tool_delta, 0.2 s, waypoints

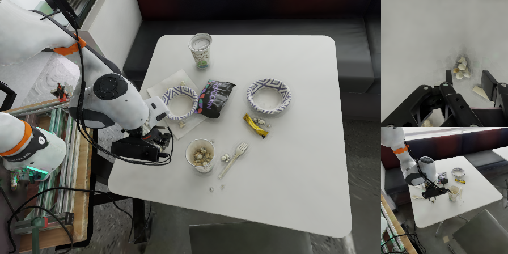R -236 692 298, 0 100 1, -98 0 21, 43. Camera 733, -15 88 46, 99 17 0

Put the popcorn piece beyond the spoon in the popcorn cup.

R500499510500500502499
